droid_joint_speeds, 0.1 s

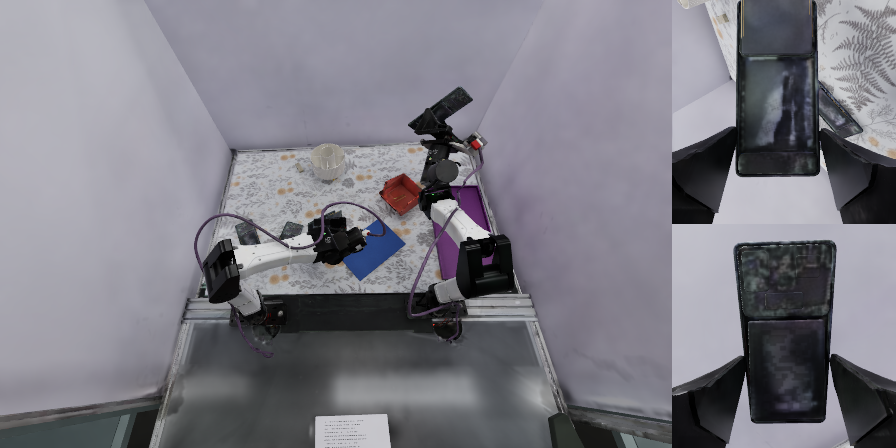R joints 8 82 53 59 25 37, 446 -295 417, 83 -31 47, 11 -72 -68, 76. L joints -69 93 71 -53 -46 27, 234 74 164, 74 10 -67, -67 2 -74, 76. Camera -179 -20 952, 49 4 -87, -3 -100 -6

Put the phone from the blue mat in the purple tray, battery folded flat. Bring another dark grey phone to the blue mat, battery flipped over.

[-0.02, -0.11, 0.59, -1.51, 0.40, 0.26, 0.38, -0.03, -0.10, -0.14, 0.51, 0.42, -0.68, 0.38]
